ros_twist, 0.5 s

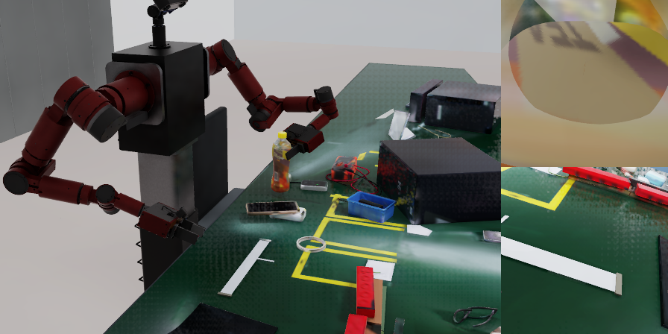R 301 -405 131, 93 12 -34, 21 -95 24, 78. L 348 247 165, -46 -81 -37, -87 49 1, 58. Camera 943 -1741 866, -32 88 -34, 94 34 0

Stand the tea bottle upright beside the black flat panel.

right_twist: {linear: {x: 0.069, y: 0.233, z: 0.023}, angular: {x: 0.31, y: -0.04, z: 0.95}}
right_gripper: {position: 0.078}
left_twist: {linear: {x: 0.044, y: -0.220, z: 0.067}, angular: {x: -0.02, y: 0.02, z: 0.28}}
left_gripper: {position: 0.019}
